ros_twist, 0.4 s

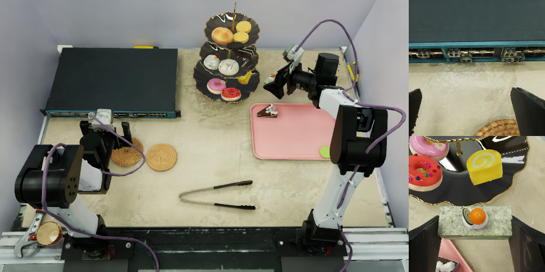R 514 -236 114, 61 72 -34, 77 -63 4, 63. L 369 299 53, 97 -2 -23, -2 -100 -3, 88. Camera -147 16 954, 47 -2 -88, -2 -100 1

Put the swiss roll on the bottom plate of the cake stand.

right_twist: {linear: {x: 0.046, y: 0.065, z: -0.016}, angular: {x: 0.01, y: 0.00, z: 0.00}}
right_gripper: {position: 0.061}
left_twist: {linear: {x: 0.000, y: 0.000, z: 0.000}, angular: {x: 0.00, y: 0.00, z: 0.00}}
left_gripper: {position: 0.088}
